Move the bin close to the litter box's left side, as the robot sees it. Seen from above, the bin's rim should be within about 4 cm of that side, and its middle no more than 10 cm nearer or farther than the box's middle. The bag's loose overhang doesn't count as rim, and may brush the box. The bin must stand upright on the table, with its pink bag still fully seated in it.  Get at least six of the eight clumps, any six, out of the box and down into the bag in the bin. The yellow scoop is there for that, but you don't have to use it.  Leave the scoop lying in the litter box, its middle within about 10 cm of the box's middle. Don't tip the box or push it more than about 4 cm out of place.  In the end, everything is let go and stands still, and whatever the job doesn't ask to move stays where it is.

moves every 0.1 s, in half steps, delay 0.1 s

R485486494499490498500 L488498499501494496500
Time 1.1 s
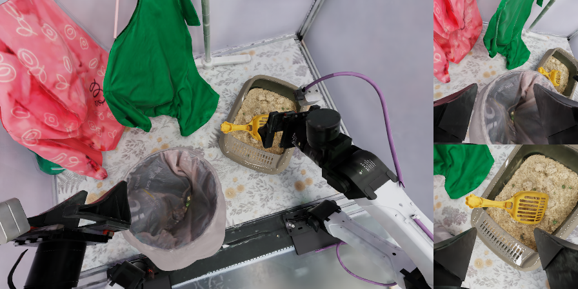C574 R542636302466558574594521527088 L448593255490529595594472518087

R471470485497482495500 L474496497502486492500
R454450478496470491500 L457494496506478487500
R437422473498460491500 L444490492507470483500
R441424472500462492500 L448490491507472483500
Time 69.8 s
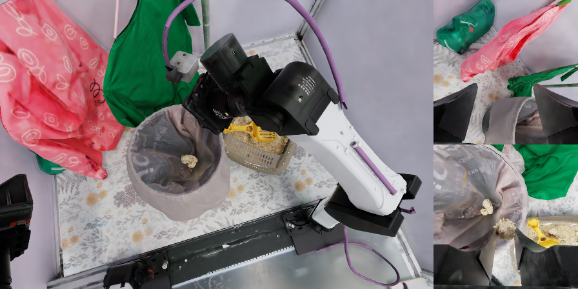C574 R490610295437574524542506591027 L412587251441530575550440562087

R447466474518504516500
R438480469518502516500
R443474473516502517500
R447486480514502515500
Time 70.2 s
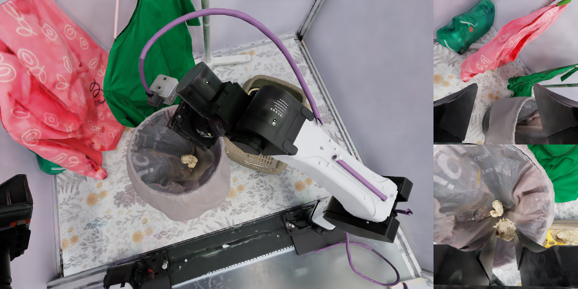C574 R483615287438576522538504592027 L412587251441530575550440562087

R454492493513506514500
R453510490512506510500
R457500491511504512500
R461506497510504509500
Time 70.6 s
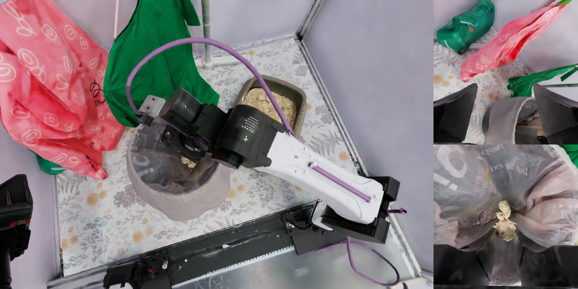C574 R479624282442579520537503593027 L412587251441530575550440562087

R469510506510504509500
R472522509508506507500
R473512507508506509500
R471514508508504507500
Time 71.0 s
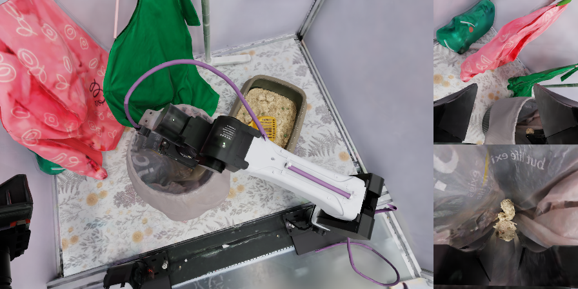C574 R478635281449584518537503593027 L412587251441530575550440562087

R472512511508504509500
R473512513508504507500
R476510512508504507500
R473494513509504511500
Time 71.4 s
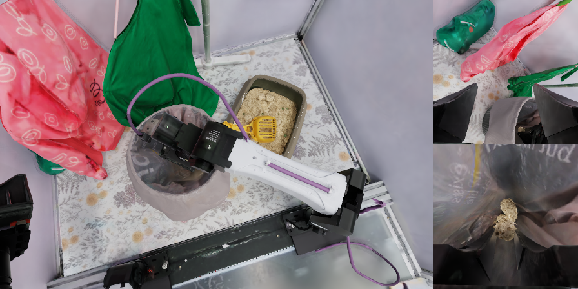C574 R477645280455588515537503593027 L412587251441530575550440562087

R474486511509504513500
R474478511511504514500
R472476511510504515500
R474478511511504514500
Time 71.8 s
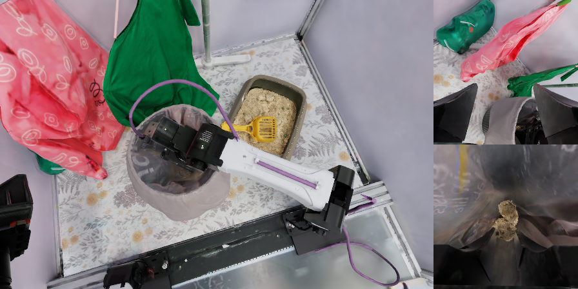C574 R477651280458590514537503593027 L412587251441530575550440562087

R474476511511504514500
R474474511511502514500
R474472511511502514500
R474472509511502514500
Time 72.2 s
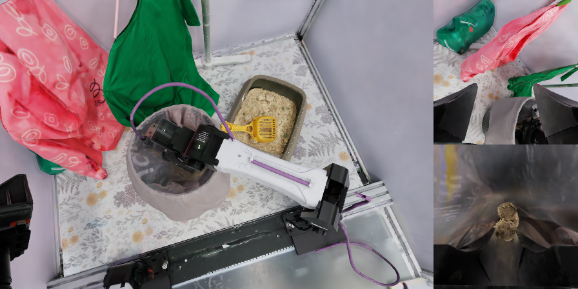C574 R477654280461591513537503593027 L412587251441530575550440562087

R474466509512502516500
R474462509512502516500
R474458509512502516500
R476456510512502516500
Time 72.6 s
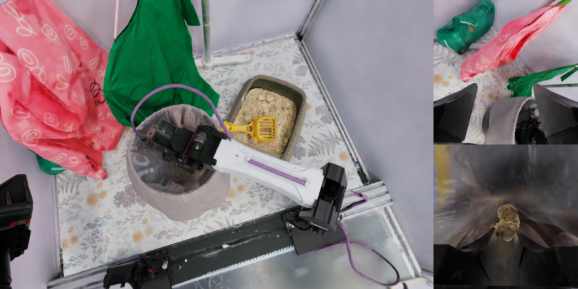C574 R477656280461591513537503593027 L412587251441530575550440562087

R476456510512502516500
R476456510512502516500
R476458510510502515500
R481460509508502515500
